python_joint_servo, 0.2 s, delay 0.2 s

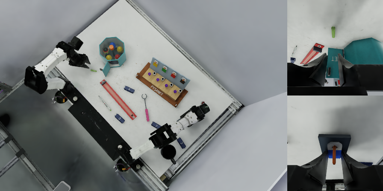R joints -12 135 111 -66 0 -3, 414 -395 24, 1 0 -100, -15 -99 -1, 29. L joints 16 70 48 -66 8 -107, 208 308 103, 7 -12 -99, 84 55 -1, 27. Camera 116 -321 1487, 15 16 -98, 72 -70 0
right.servo_j([-0.212, 2.354, 1.935, -1.153, 0.005, -0.050])
right.gripper.move(0.029)
left.servo_j([0.278, 1.226, 0.845, -1.160, 0.140, -1.875])
left.gripper.move(0.027)

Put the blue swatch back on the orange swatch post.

right.gripper.move(0.000)
left.servo_j([0.262, 1.259, 0.733, -1.008, 0.140, -1.887])
